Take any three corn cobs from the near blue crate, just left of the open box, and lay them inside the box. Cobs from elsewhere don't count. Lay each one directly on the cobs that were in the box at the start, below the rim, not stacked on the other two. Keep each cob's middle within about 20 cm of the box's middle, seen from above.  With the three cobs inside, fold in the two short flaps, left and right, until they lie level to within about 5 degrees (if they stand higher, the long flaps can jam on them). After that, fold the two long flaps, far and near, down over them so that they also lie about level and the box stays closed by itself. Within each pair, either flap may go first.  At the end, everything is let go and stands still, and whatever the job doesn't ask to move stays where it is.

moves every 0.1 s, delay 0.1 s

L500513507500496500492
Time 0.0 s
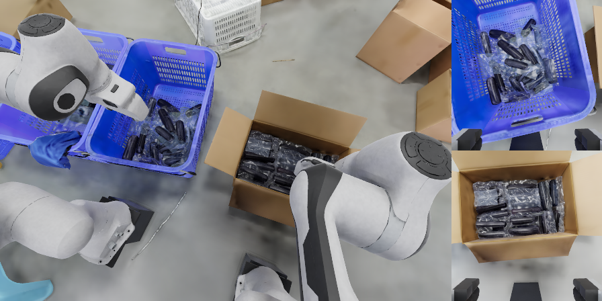C570 R570636273500600502592500461079e524551166 L429636329500600499592499460078e383551225

L501526514501493500492
L501535520501491500500
L501532519502490500500
L501528518502490500500
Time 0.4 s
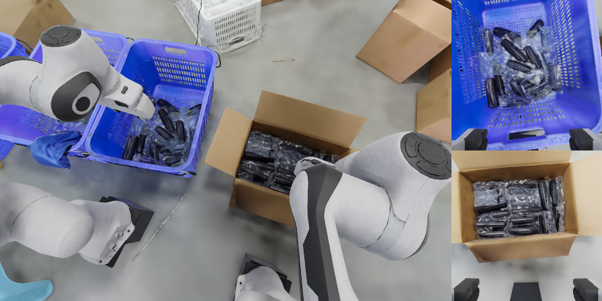C570 R570636273500600502592500461079e524551166 L429648336500600500596500472069e388547235

L502530517502490500500
L502532518501490500500
L502531519501490500500
L502529519501490501500
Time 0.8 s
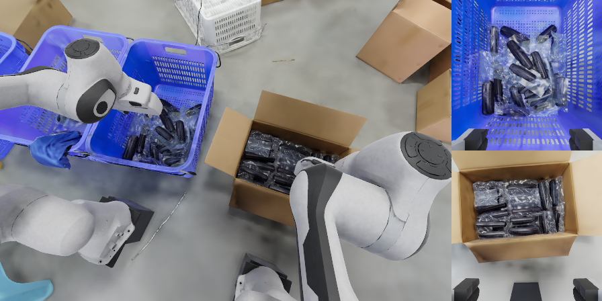C570 R570636273500600502592500461079e524551166 L429659342500600502599500485069e394544248

L503529519502490501500
L503530518502490501500
L501531518502490500500
L501531518502490500500
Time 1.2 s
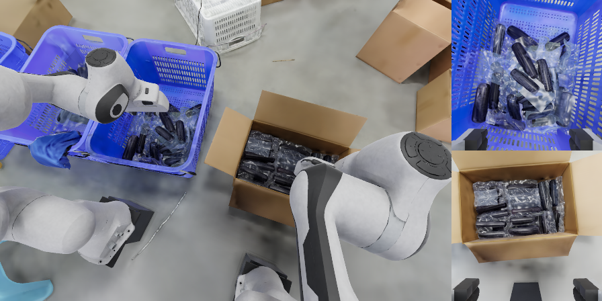C570 R570636273500600502592500461079e524551166 L430674350499600504600501503069e401545267

L502531519502490500500
L502531518501490501500
L501531518501490501500
L500531518502490500500
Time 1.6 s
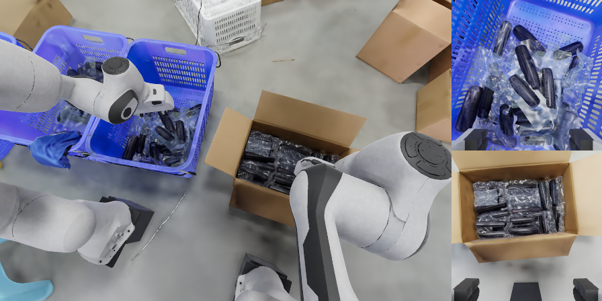C570 R570636273500600502592500461079e524551166 L431685356498600505599501516069e405549282

L501531518502490500500
L502531517501490501500
L502531517501490501500
L501531517502490500500
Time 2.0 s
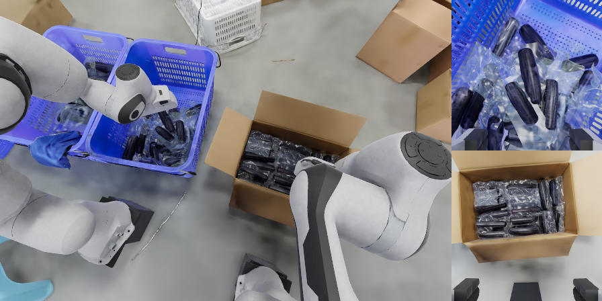C570 R570636273500600502592500461079e524551166 L432700363497600507594501533069e410558298

L499530515502491500500
L500519510501495500500
L501515508501495501500
L500514508501494500500
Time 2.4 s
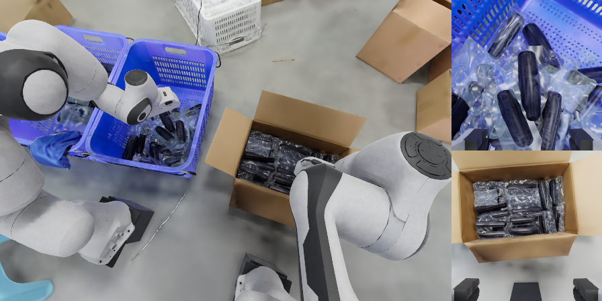C570 R570636273500600502592500461079e524551166 L431708367496600508591500542069e414565306

L500518508501495500500
L500515507501496500500
L500507504
L501505503
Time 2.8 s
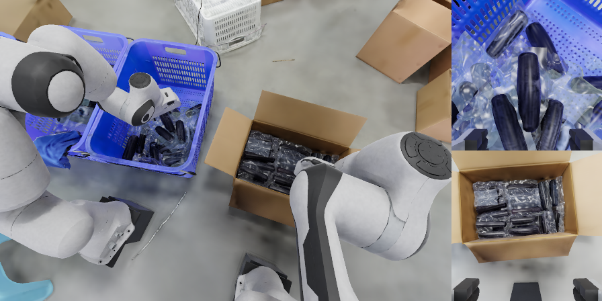C570 R570636273500600502592500461079e524551166 L431714370495600509588500547069e417570310

L500507502500498500500
L499509503
L500509503
L500507504501499500500
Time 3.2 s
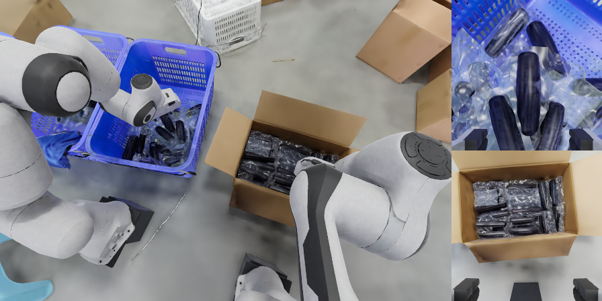C570 R570636273500600502592500461079e524551166 L431717370495600509587500549069e418572312

L500507503
L500504502
hold
hold
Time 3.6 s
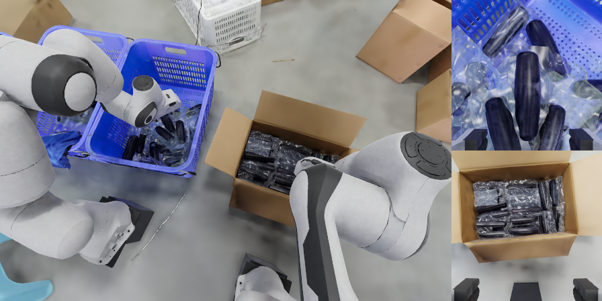C570 R570636273500600502592500461079e524551166 L431719371495599509587500549069e419573313

hold
hold
L494511509501499501500
L489522517503500502500
L489532521503500502500
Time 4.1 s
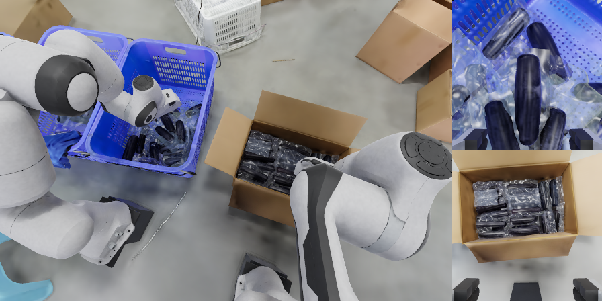C570 R570636273500600502592500461079e524551166 L429723375494599511586500550069e420577316

L492533517503501502500
L497531510
L498532505
L501528501
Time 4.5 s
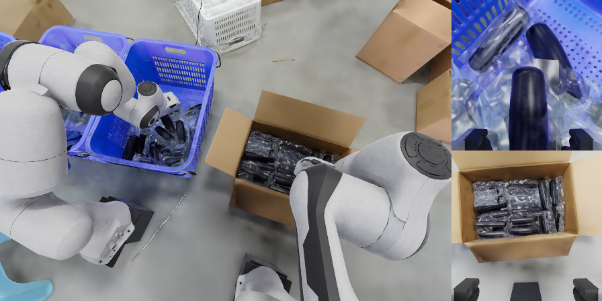C570 R570636273500600502592500461079e524551166 L427736379492599513587501549069e423589322

L501522502
L501513502
L501509501
L501504501500499499494
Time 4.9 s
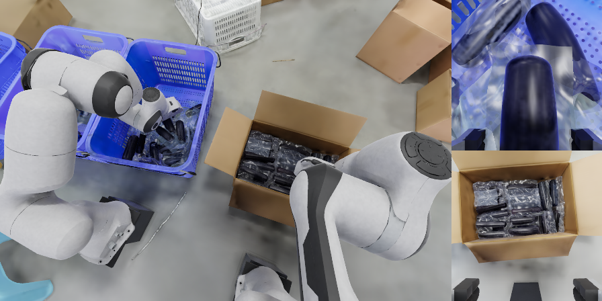C570 R570636273500600502592500461079e524551166 L427743379492599514587501549069e425596325

L501502500500499499494
L500501500500500499489
L500501500500500500489
L500501500500500500494
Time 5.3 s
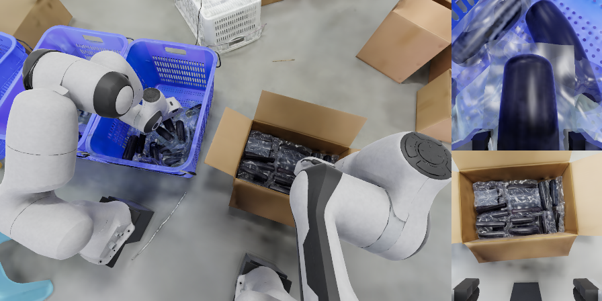C570 R570636273500600502592500461079e524551166 L427743379492599514587500550054e424596325

L500501500500500500489
L500500500500500500494
L500500500500500500489
L500500500500500500489
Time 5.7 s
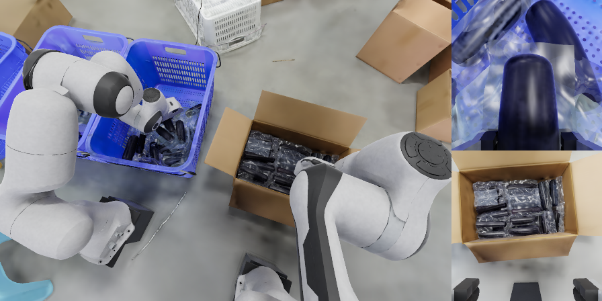C570 R570636273500600502592500461079e524551166 L427743379492599514587500550047e424597325

L500500500500500500494
L500500500500500500494
L500489500500500500494
L500478500500500500504
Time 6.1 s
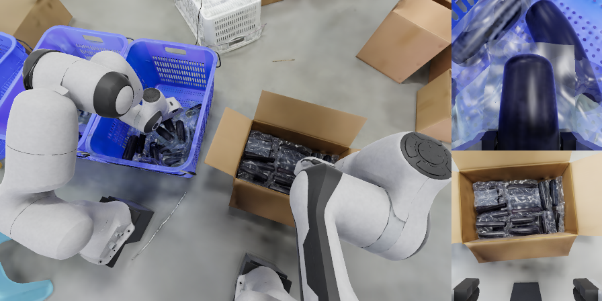C570 R570636273500600502592500461079e524551166 L427743379492599514587500550046e424595325

L500461500
L499454499
L499471498
L499492497
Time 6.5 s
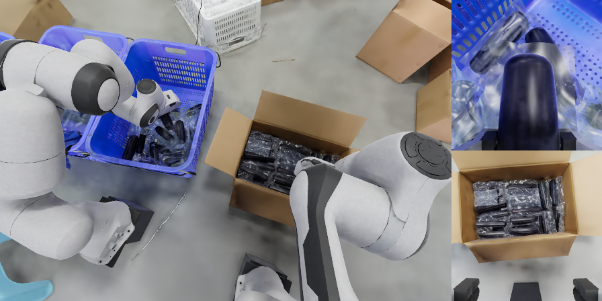C570 R570636273500600502592500461079e524551166 L427727380492599514587500550046e422585320

L500505498
hold
L500496502
L499497501
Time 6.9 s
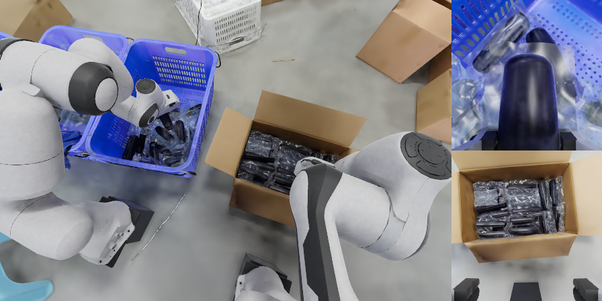C570 R570636273500600502592500461079e524551166 L427729379492599514587500550046e422584320

hold
hold
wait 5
R510504501 L506486497500502499500
R519509501 L511473494500504499500
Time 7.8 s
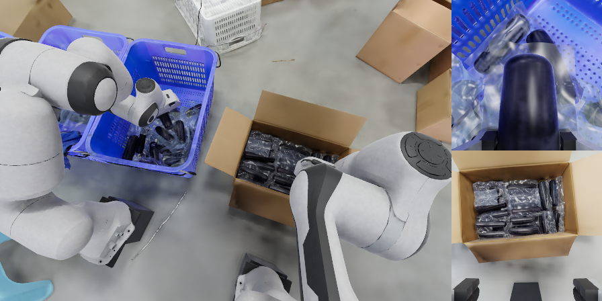C570 R571636273500600502592500461079e525550167 L427728379492599514587500549046e422582319

R524511502 L513467492500504499500
R521509503501500502500 L513471490499504499500
R519507503502500503500 L514474490500504499500
R520508502502499504500 L516471489500504499500
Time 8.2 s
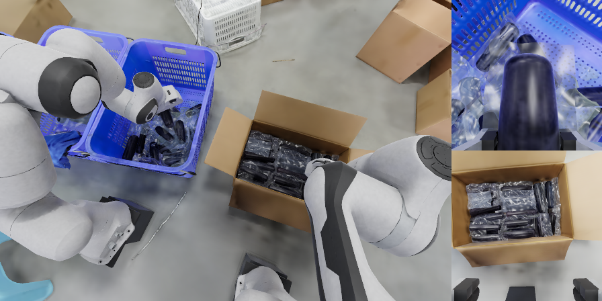C570 R579639274499600503592502460079e527548172 L433715376495599514590498544046e421573312

R514506502502499503500 L512478492500503499500
R514505503502500503500 L512480492499503499500
R517505502502500503500 L514479491499504499500
R522508503502500504500 L520471488499505499500
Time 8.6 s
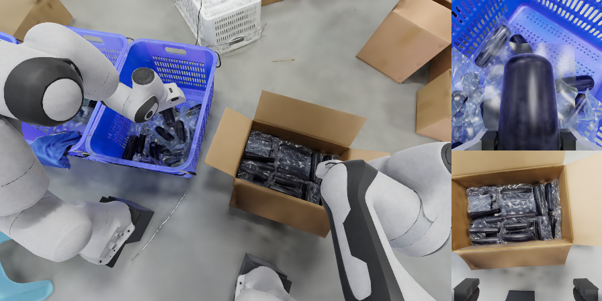C570 R586642274495600506592507461079e531547176 L438706372497599515592497539046e419565304

R515506503501500503500 L514478491500503500500
R513505503501499503500 L513482492500503500500
R516505502502499503500 L516481491500504499500
R522508503503500504500 L523473488500504499500
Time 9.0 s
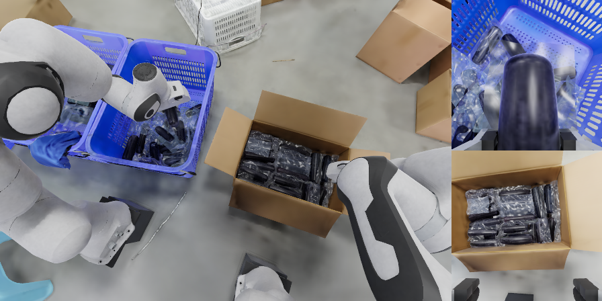C570 R593645274490599508592512462079e535545181 L445696369499599515594496533046e417559297

R515506503502500503500 L516479490499503499500
R512506503501500503500 L515484490499503499500
R515507503502500503500 L518484490500504499500
R521510502502500504500 L525477487500504499500
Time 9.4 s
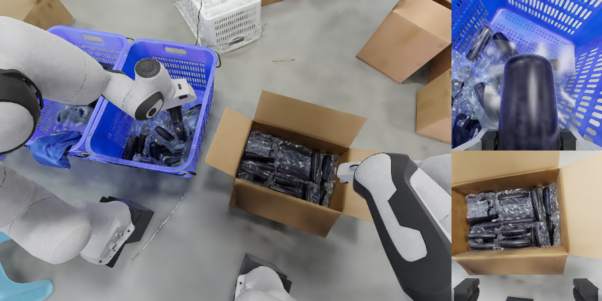C570 R599647275486598510591517462079e539545186 L453688364502599515596494528046e415554290

R515508503502499503500 L519482490
R513507504502499503500 L518487491499502499500
R516509503502500503500 L522487489500504499500
R522513502502500504500 L529483485500505499500
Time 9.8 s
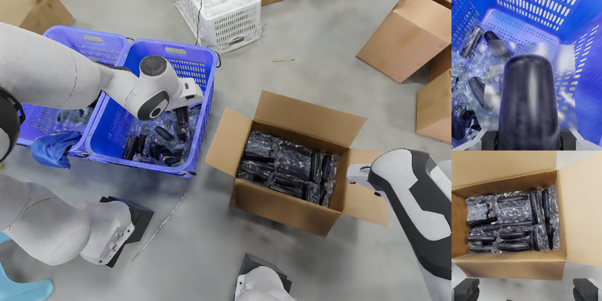C570 R606651275481597513590522463079e543544192 L462680359504599515597493523046e414551283

R521513504502500504500 L530485485499504499500
R520511505503499504500 L529491487499504499500
R520511503503499504500 L530494487500504499500
R520512502502500504500 L532496486500504499500
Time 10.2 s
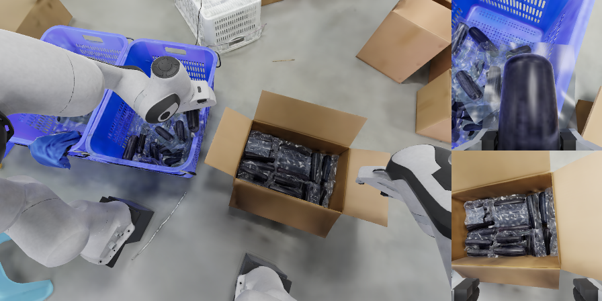C570 R615656276476596516589528464079e549545202 L474675353507599514598491516046e415550279

R520513503502500504500 L531499487500504499500
R520512504502500504500 L531502488500504499500
R520512503503499505500 L532505488500504499500
R520512502503499505500 L533507488500504499500
